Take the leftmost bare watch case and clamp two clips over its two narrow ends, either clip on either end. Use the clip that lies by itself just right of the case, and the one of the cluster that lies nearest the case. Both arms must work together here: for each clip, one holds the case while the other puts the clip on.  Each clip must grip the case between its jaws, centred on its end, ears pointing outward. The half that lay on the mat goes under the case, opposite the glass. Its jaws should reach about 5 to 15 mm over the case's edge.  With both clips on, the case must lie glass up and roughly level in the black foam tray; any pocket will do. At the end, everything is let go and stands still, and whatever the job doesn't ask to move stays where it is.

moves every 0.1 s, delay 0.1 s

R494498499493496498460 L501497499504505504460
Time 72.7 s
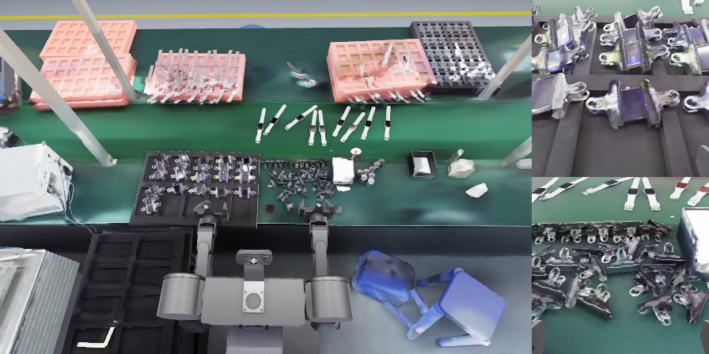C562 R548812383501534594600501499100e558813263 L435817381502538592600499498099e423813261

R490496498487493494460 L502494499509511509460
R488485502489491493460 L497496496509513512461
R490481503489491493462 L497500495508513513481
R490485501488491493478 L500501496508513513500
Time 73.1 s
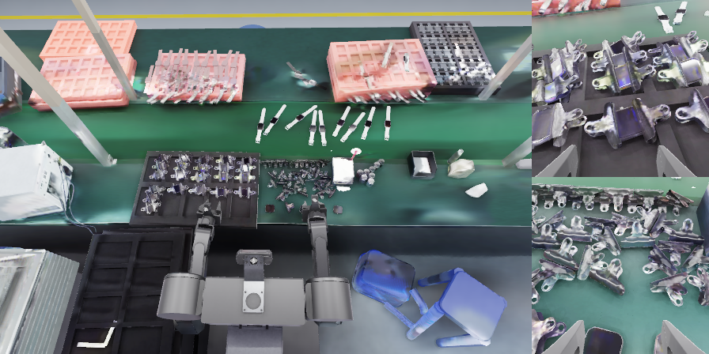C562 R544813382495554584600497507042e561812268 L435812381511525596599510486047e415811260

R488486501489491493493 L502502496508514512500
R488487502488491493500 L500502496508514512500
R488488502487491494500 L499502496508513513500
R489487503488491494500 L500502497508513513500
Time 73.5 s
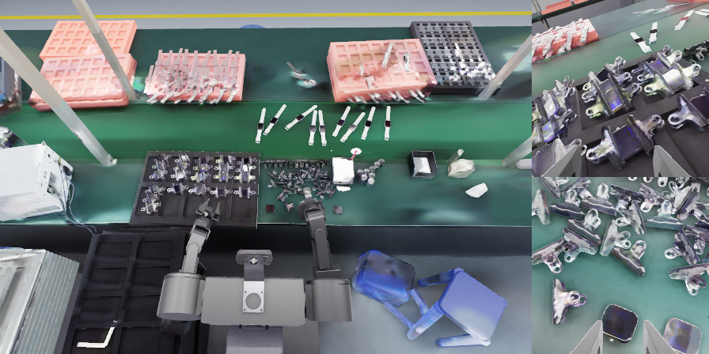C562 R538811381490572568597492522026e564811279 L437810381527512596592528471045e403807260

R490490501488491493500 L501501497508513512500
R490492501487491493500 L501501498508513513500
R490494501486491493500e573448558 L501498499509513513500
R491493503486492493500e601411577 L502498499509513512500
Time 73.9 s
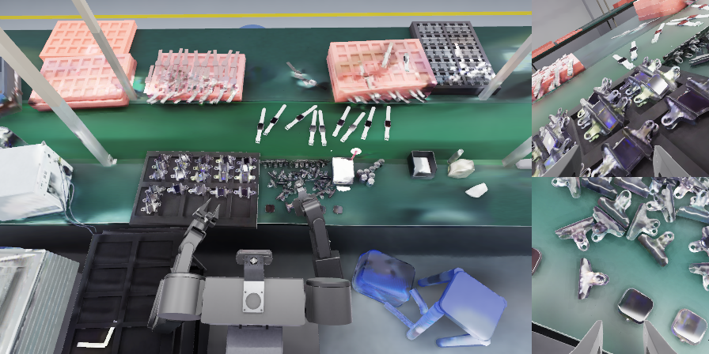C562 R530807379484585550593496536026e570804294 L438808379543504590579546461045e394802262

R509497500486489482500e585399577 L501499499509512512500
R502496502487490486500 L502501499509513512500
R487498499485490491500 L503500499509513512500
R490498499485491491500e500437547 L502501499508512513500
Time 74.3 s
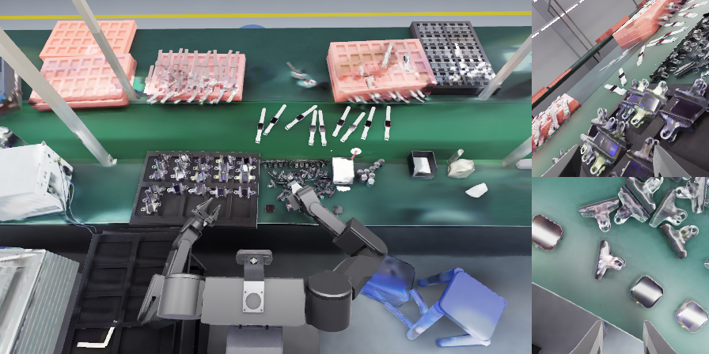C562 R526804378489595528586495551026e595772321 L440806378559497581564564457045e386798267

R499494505487492490500 L503501499509513513500
R500494505487493491500 L503501499509513512500
R496497503486493492500 L502502500509512512500
R498498505493519495500 L503503499509512512500
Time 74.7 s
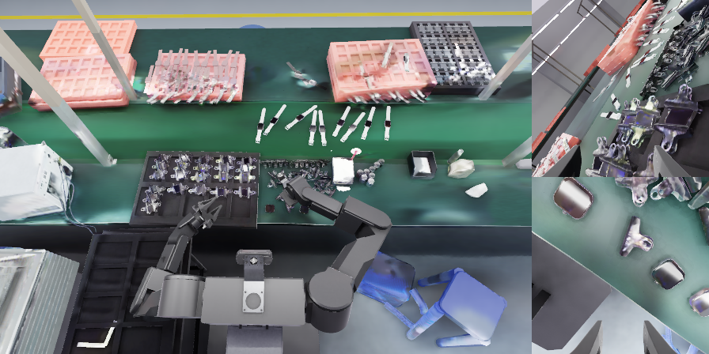C562 R522803377496600503579501561026e592752337 L443804377573495568544579458045e381793273

R496498507500545498500e480488517 L503503499509512512500
R495518498500525499500e486503508 L502503499509512512500
R493531495 L502503499508511511500
R496527498 L500504500505507508500
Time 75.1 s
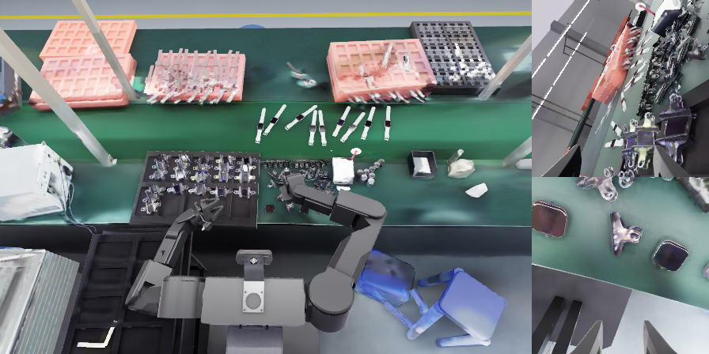C562 R523805379500600501596500528026e587746342 L446804376585497553525590465045e378790279

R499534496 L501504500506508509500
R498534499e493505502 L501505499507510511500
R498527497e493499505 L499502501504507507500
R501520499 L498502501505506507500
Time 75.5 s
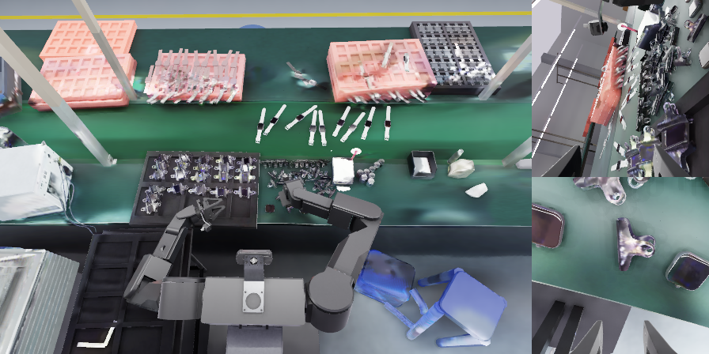C562 R522816378499600500596501528026e586750342 L448804375590501543513595471045e376788283

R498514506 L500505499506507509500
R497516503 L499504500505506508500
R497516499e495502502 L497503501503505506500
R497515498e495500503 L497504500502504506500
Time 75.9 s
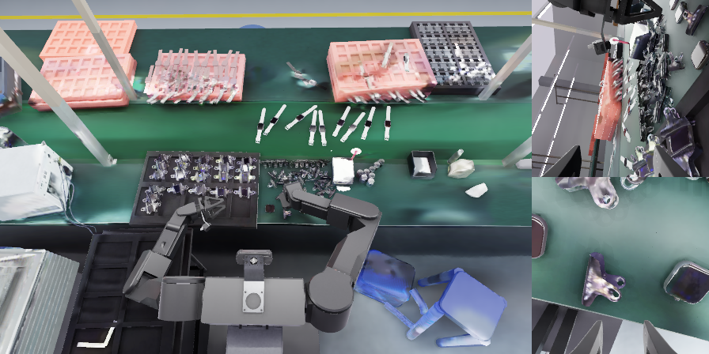C562 R522823378500600500596500528026e584751343 L449803375594504534503598479045e375786287

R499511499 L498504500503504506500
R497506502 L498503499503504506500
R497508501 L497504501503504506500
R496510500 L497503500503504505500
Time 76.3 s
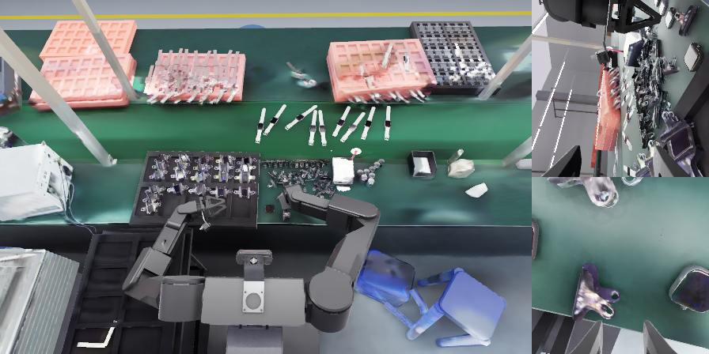C562 R523826378501600500596499528026e583751343 L450804374596508528497599484045e375785290

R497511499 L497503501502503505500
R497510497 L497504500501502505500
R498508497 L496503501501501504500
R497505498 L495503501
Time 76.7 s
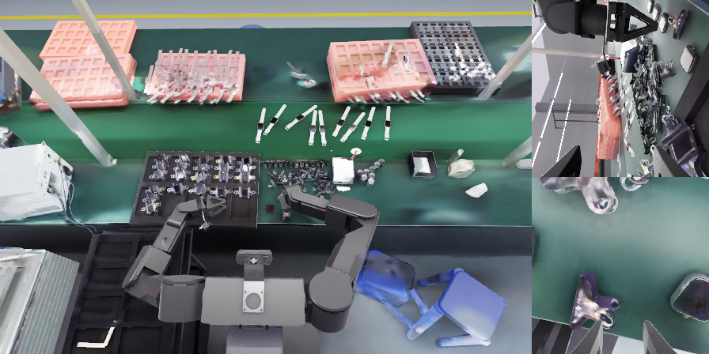C562 R523828379501600500596499528026e582752343 L451804374596510525493599488045e375784291

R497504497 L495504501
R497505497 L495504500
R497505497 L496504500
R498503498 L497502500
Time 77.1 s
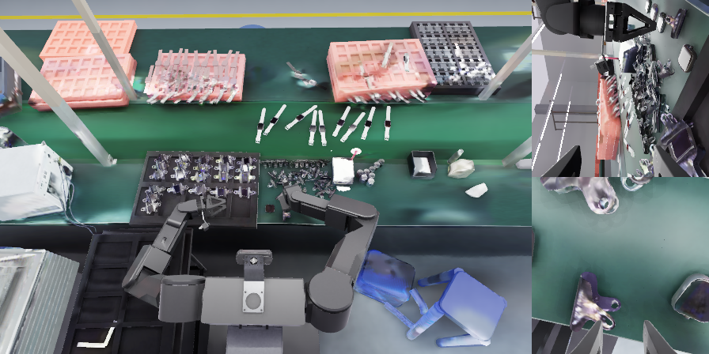C562 R522829378501600500596499528026e582752343 L450804374596511524491599488045e375784292

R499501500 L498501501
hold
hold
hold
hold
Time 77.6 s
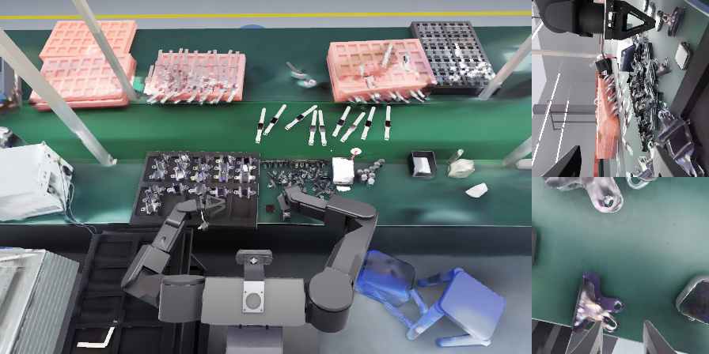C562 R522829378501600500596499528026e582753343 L449804375596512524490599488045e374783292

hold
R493496490501509500500
R487492481501516500500
R482493479499507503500
R480490483499505504500
R488489486500511502500
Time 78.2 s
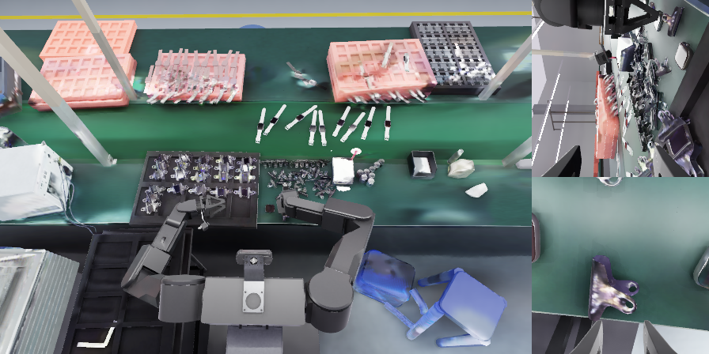C562 R520828373503600500599497512026e580756343 L449804375596512524490599488045e374783292

R485491484500509502500
R485493487499505503500
R491499494
R497504498
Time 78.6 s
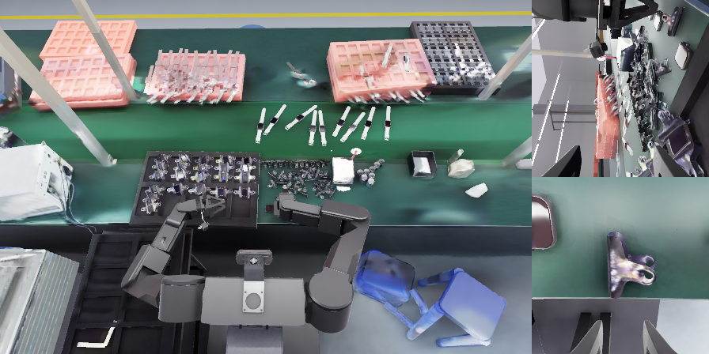C562 R516826369502600500600498500026e578759343 L449804375596512524490599488045e374783292

R500508498
R499507499
R500506501
R499505501
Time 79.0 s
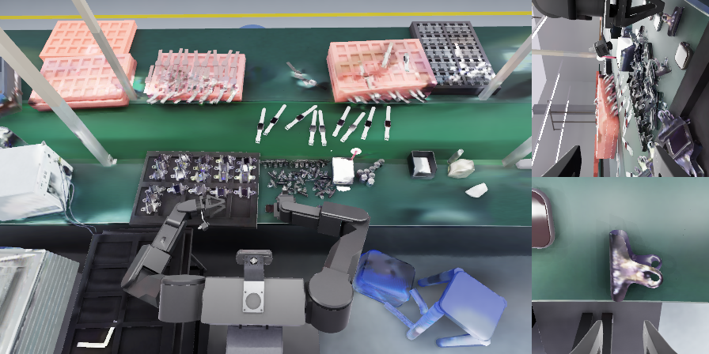C562 R516829368501600499600499500026e577761342 L449804375596512524490599488045e374783292

R499505501
R499502502
hold
R500498502
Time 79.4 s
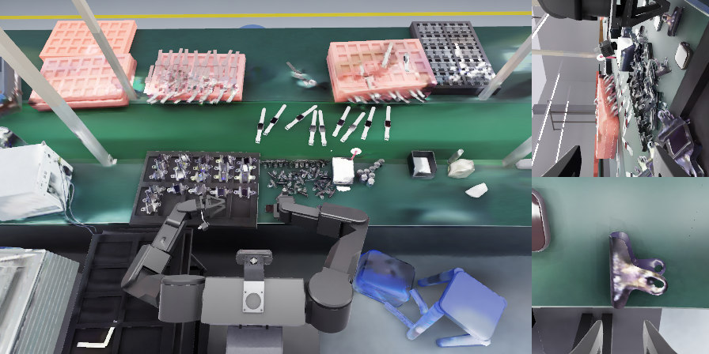C562 R516831368501600499600499500026e577762342 L449804375596512524490599488045e374783292

R500498502
R500498502
hold
hold
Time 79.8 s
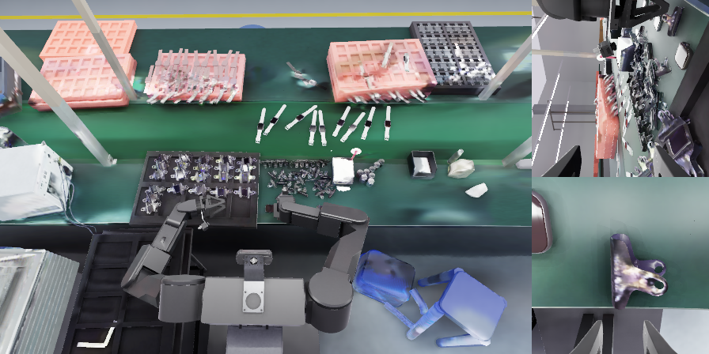C562 R515831368500600499600500500026e577762342 L449804375596512524490599488045e374783292

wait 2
R500507499
R500513499
R500514497
R499509497
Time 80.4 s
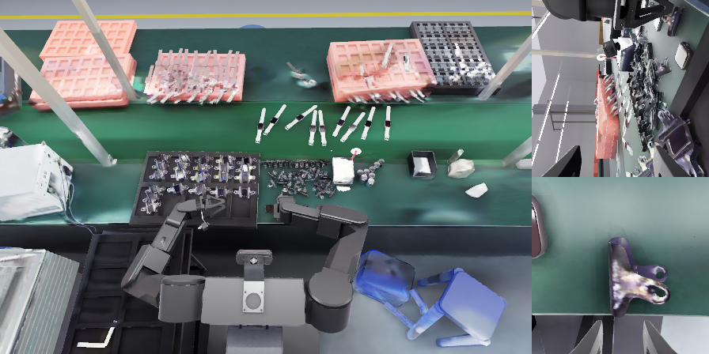C562 R516834368500600499600500499026e577764341 L449804375596512524490599488045e374783292

R498505498
R498506499
R498508499
R498505500
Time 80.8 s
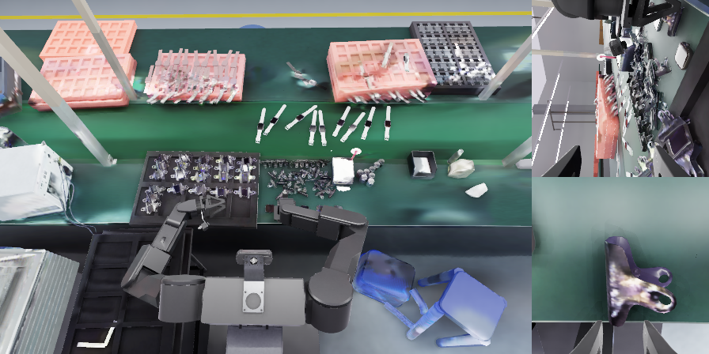C562 R516837367500600499600500499026e577765340 L449804375596512524490599488045e374783292

R498503501
R498503503
R498504502
R498504502
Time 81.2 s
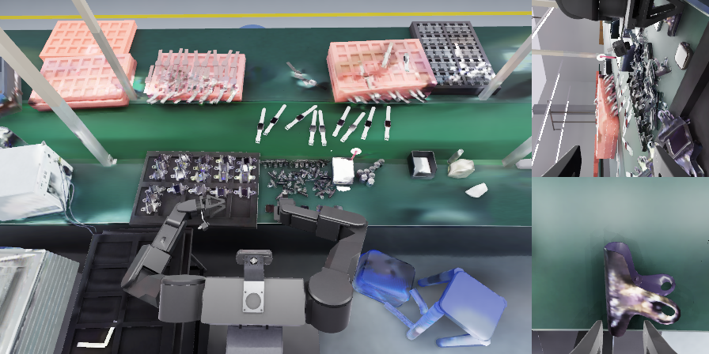C562 R516838367500600499600500499026e577766340 L449804375596512524490599488045e374783292

R498503502
R498502503
R498502502
R498502501
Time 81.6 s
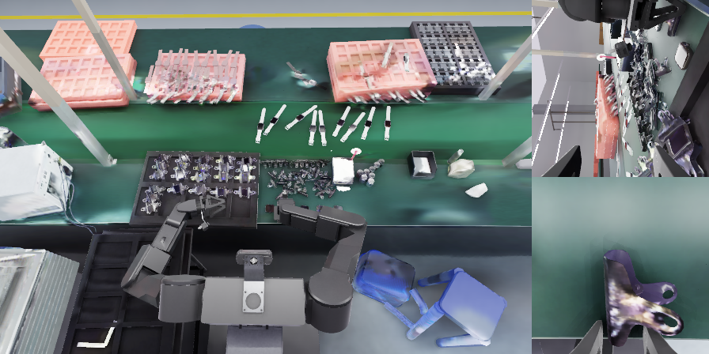C562 R516839368500600499600500499026e576767339 L449804375596512524490599488045e374783292

R498501501
R498501501
R498501501
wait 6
R500501499500500499480
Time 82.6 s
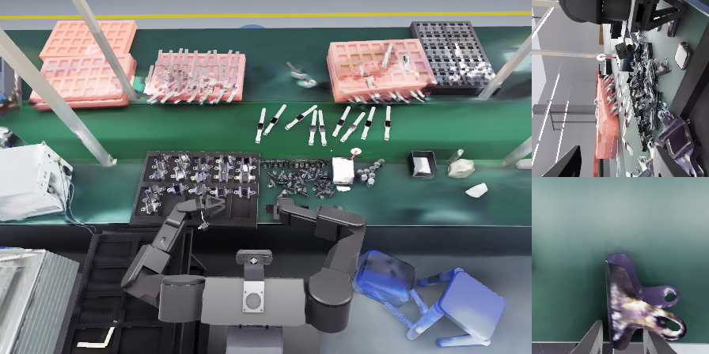C562 R515839368500600499600500499026e576767340 L449804375596512524490599488045e374783292

R500501499500500499480
R501500500500500500492
R503499500500501500494
R503500500500501499494
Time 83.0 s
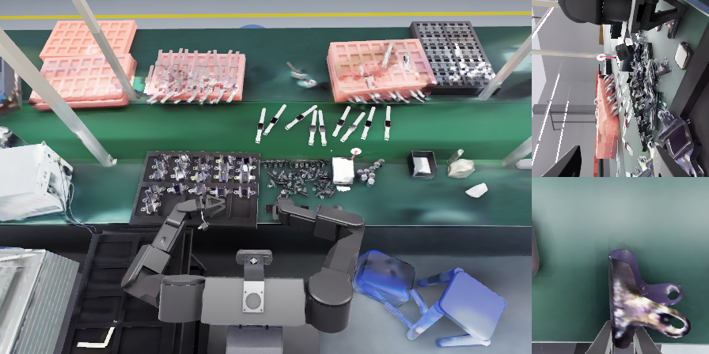C562 R514839368500600499600500500013e575767340 L449804375596512524490599488045e374783292

R503500499500500500494
R502494500 L513500500504505504500
R501487500 L525500501509511508500
R501474501 L521496502506508503500
R501461503 L512497502
R502461507 L505502499
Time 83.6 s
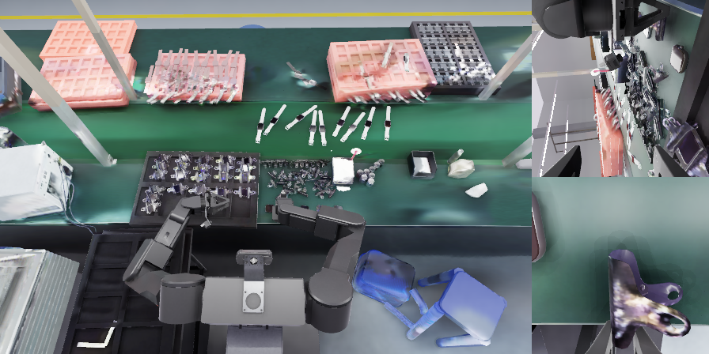C562 R514835367500600498600500499013e576765341 L454804376597519517481598498045e375782297

R502478505502476500490 L504502498
R503493500500453500490 L504502498
R511497501501448497490 L505501498
R513496506503449498490 L504501498
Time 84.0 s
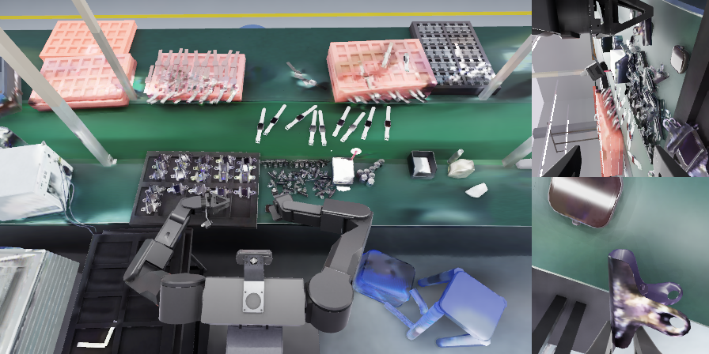C562 R512828367498600498590503544013e578754345 L455804376597519517481598498045e376783297

R510496506502448498490
R513497509502450497490
R513497511503451498490
R510497512503450498490e493480508
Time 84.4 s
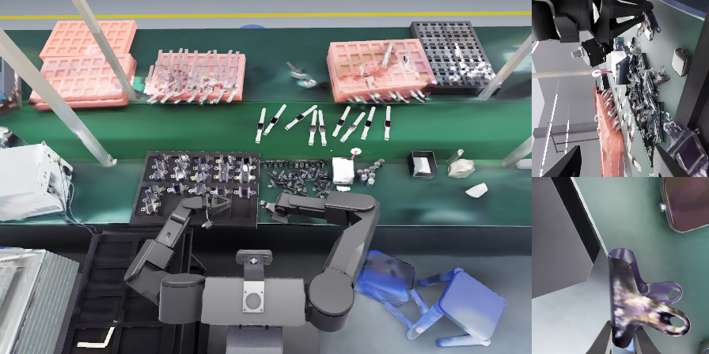C562 R512828365498600498537503593013e580743347 L455804375597518517482598498045e376783297

R507497510502450498490e487484509
R500497509501450500490
R497494510502448499490
R497493509502449499490
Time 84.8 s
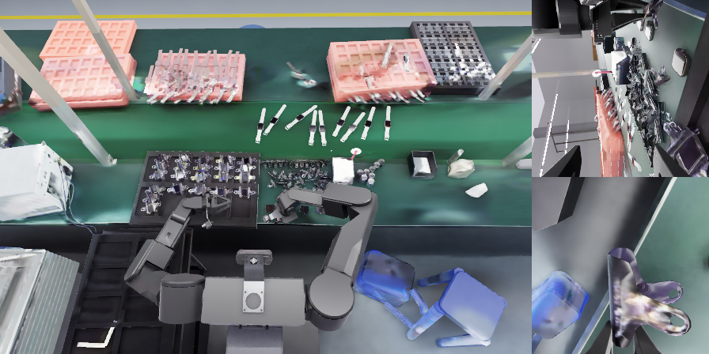C562 R515829367499600499449500586013e576736351 L455804375597518517482598498045e376783297

R497494505501449500490
R494493501500448501490e484484507
R483480505500463501490e479472509
R478471507499479500490
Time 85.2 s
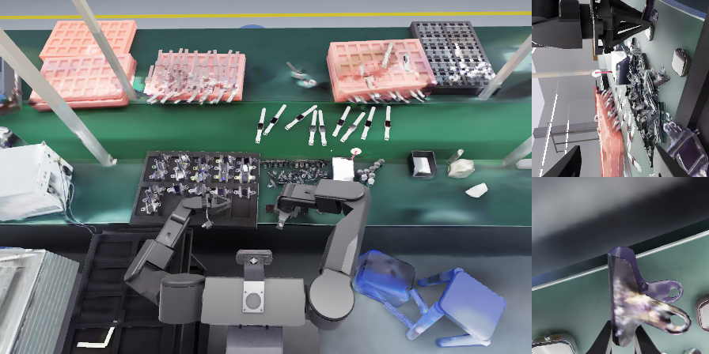C562 R516828370500600500405500531013e569731354 L455804375597518517482598497045e376783297

R483477512502489500490
R489480515503492499490 L514501503
R490483513500490499490 L529502505
R486480516502489499490 L537501505
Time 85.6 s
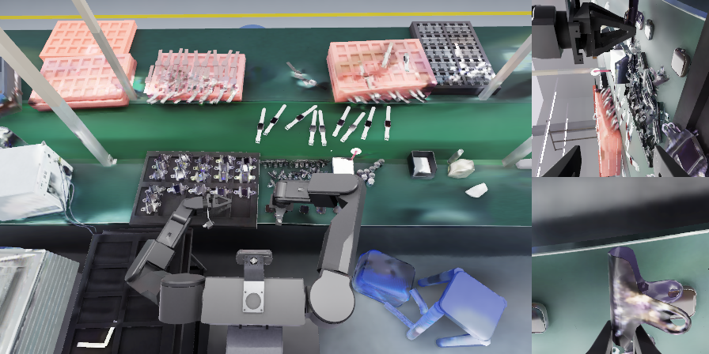C562 R510821372499600498401500513013e562722356 L458805375597518517483598496045e378784298

R484478524504489500490e484483502 L536498508
R486483522502490499490e486489502 L532498509
R485486518501493500490 L530498508
R487488515503494500490 L520499505
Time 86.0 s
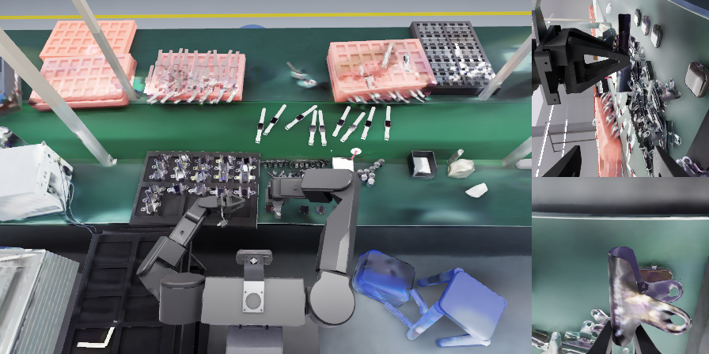C562 R505815378500600498400500499013e556717357 L472807377597517517484599495045e385788303

R492489515503495499490 L514499506
R494493514501495499490e495500501 L512500507502499502500
R492493514502495499490e495502501 L514500507
R488495509501497502490 L512500505
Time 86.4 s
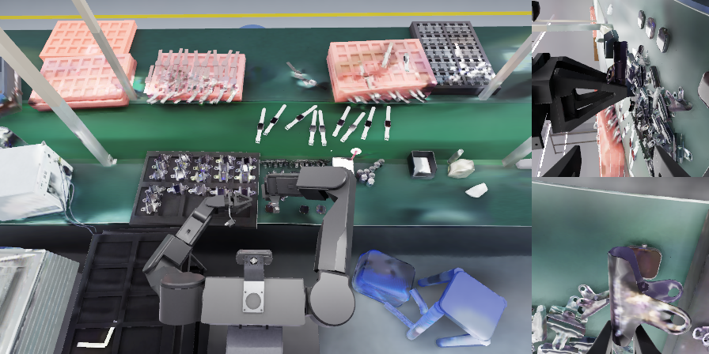C562 R503812384502600500400501490013e552715358 L479806378597516516484599496045e389790305

R490498505500497501490 L508501507
R492497505500497500490 L505501507
R494496506 L505501506
R494496507502497500490e499504500 L506501506
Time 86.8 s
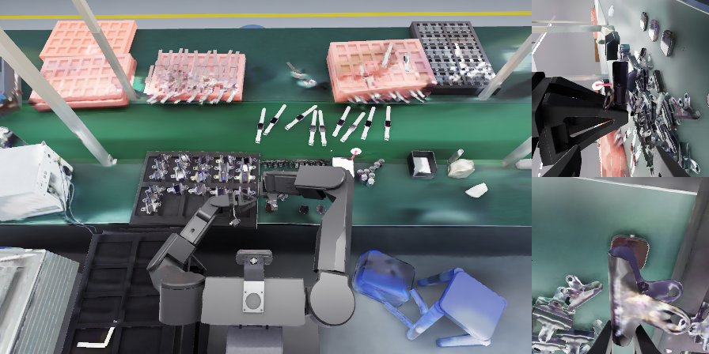C562 R500812386500600499401499487013e551716358 L484807378597516516484599496045e392792307

R495496507501497500490e500505500 L506501506
R493498502 L504500506
R497498503 L501500505
R496497502 L498500505
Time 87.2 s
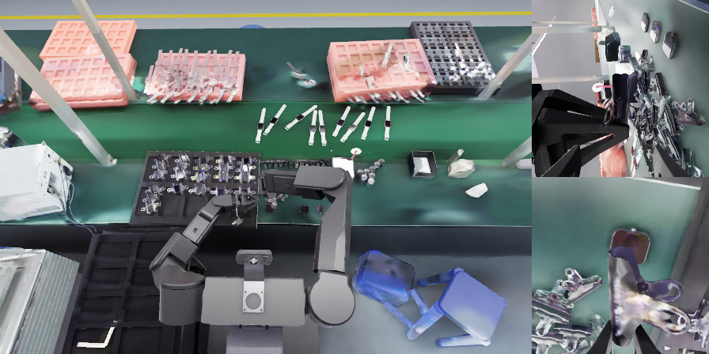C562 R500812387501600499401501485013e550717358 L486807379597516516484599496045e394792308

R496497501 L498500505
R496497501 L498500505
R496498501 L498500505
R496498501 L499499504
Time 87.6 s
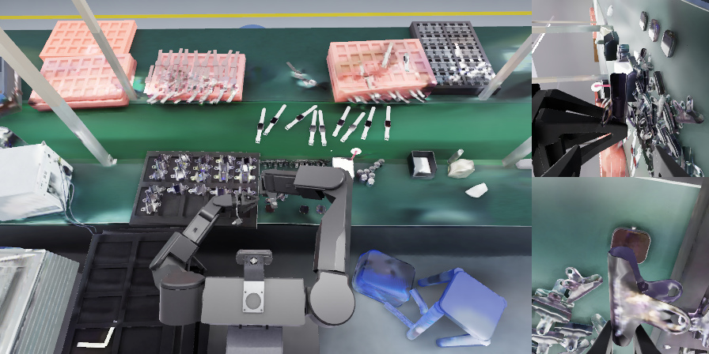C562 R500811388501600499401501485013e550717358 L486807379597517516484599497045e394792308

R496498501 L499500502
R497498501
R499498501
hold
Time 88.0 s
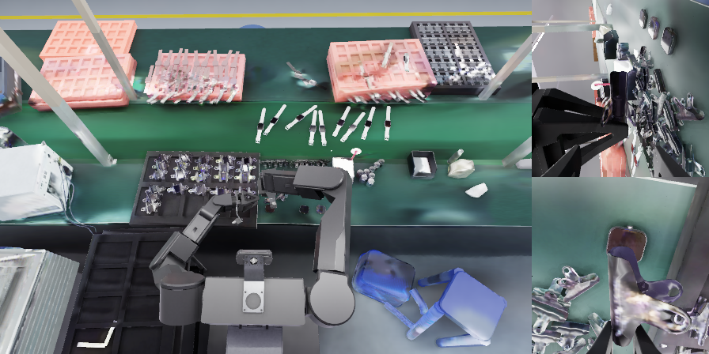C562 R499811388500600500401500485013e550717358 L486807380597517517483598497045e394792309

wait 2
L507502499
L512503497
L515502495
L513502496499501500494
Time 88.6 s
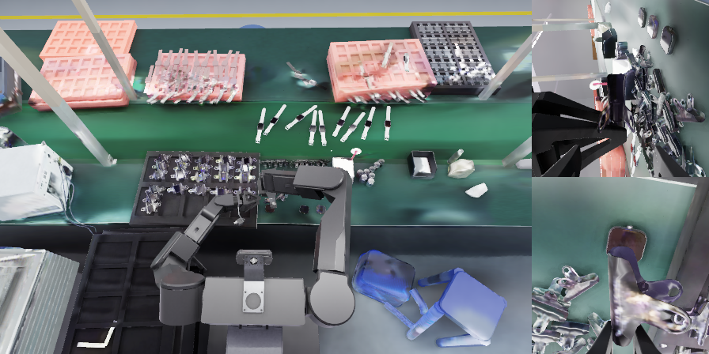C562 R499811388500600500401500484013e550717358 L488808380597518517482598497045e395792309

L510501498500501500494
L509500500
L507500501
L506501500
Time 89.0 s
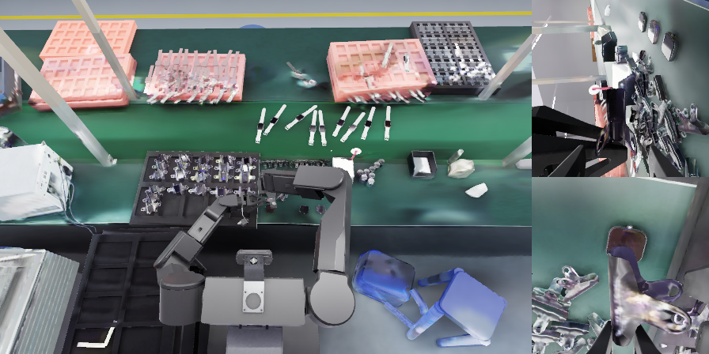C562 R499811388500600500401500484013e550717358 L492808380597518517482598497039e397793310

L507502500
L506501500
L505500500500500500492
L503500500500500500492
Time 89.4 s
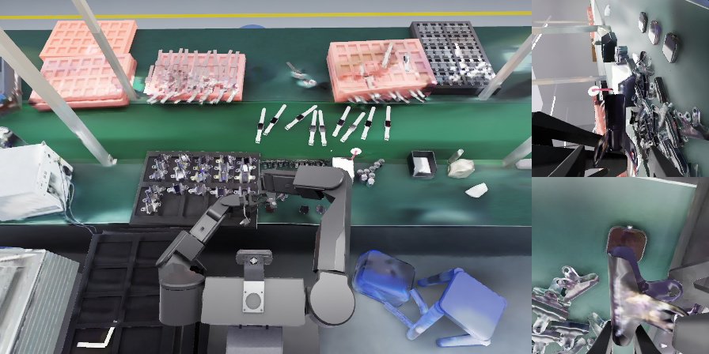C562 R499811388500600500401500484013e550717358 L494809380597518517482598497037e399794311

L503500499500501500485
L502500499500501500489
L501501499499500500494
L501501499499500500495
